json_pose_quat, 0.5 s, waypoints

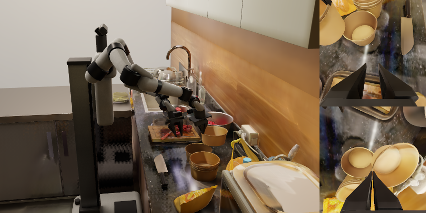R 489 -321 149, 20 6 -98, 94 27 21, 2. L 387 -202 84, 17 -65 -74, -98 -15 -10, 30. Camera 61 -1807 846, 13 93 -34, 99 -14 0
{"right": {"position": [0.489, -0.321, 0.149], "rotation": [0.061, 0.599, 0.794, 0.087], "gripper": 0.002}, "left": {"position": [0.387, -0.202, 0.084], "rotation": [0.197, 0.697, -0.621, 0.300], "gripper": 0.030}}

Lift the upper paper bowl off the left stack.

{"right": {"position": [0.535, -0.287, 0.112], "rotation": [0.070, 0.676, 0.728, 0.092], "gripper": 0.000}, "left": {"position": [0.348, -0.145, 0.107], "rotation": [0.083, 0.550, -0.827, 0.084], "gripper": 0.029}}
